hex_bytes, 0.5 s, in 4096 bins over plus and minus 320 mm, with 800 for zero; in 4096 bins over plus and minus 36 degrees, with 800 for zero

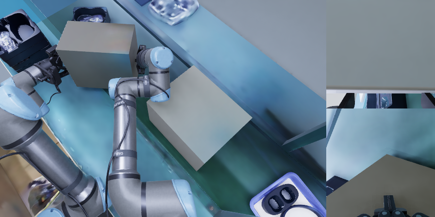R -119 860 611, -37 78 50, -7 52 -85, 0. L -437 868 645, 57 32 76, -3 93 -38, 87. Camera 1026, 0 92 39, 100 0 0

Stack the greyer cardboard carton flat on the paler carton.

7FD7FA7FB800800800FF48007FC7FF800800800010
